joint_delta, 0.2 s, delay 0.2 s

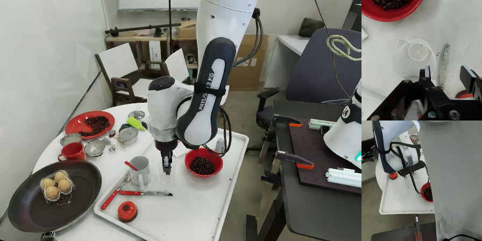R joints 12 51 -3 -117 -4 167 -2, 540 88 148, 1 -5 -100, -29 95 -5, 44. Camera 361 566 731, 21 -78 -59, -96 -26 0

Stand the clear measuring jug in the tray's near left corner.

R510511490510497506505501
